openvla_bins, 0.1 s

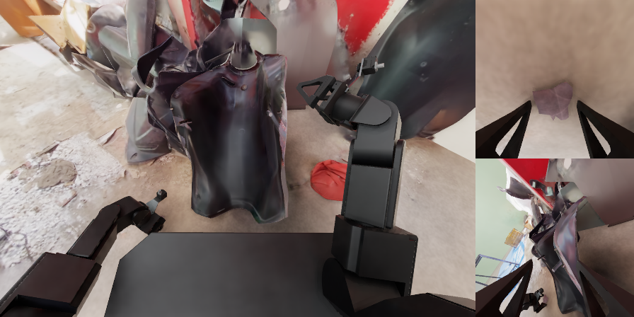R 172 -158 469, -54 -52 66, 68 19 70, 69. L -315 238 714, 1 51 86, 84 46 -28, 72. Base. Camera 751, 0 -50 -86

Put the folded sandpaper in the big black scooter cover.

128 128 128 128 128 128 180 129 127 128 129 128 128 163 128 128 128
